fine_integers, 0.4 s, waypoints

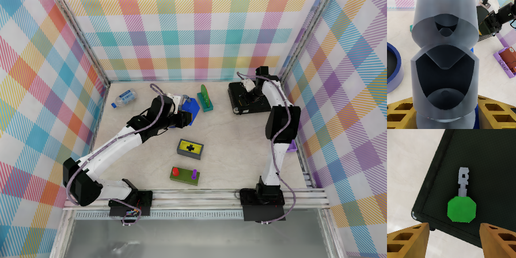R 503 -288 109, 33 19 -92, 49 -87 0, 49. L 303 44 267, 59 -55 -59, -45 -83 33, 40. Camera -172 1 967, 50 1 -87, -1 -100 -1
50336,-28816,10937,-28897,-7521,-5701,4922,30265,4392,26737,23909,-3965,10257,3981

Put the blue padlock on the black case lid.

48128,-24497,17207,-25900,-11770,-7235,4990,34034,1735,26970,21603,-8819,10766,37
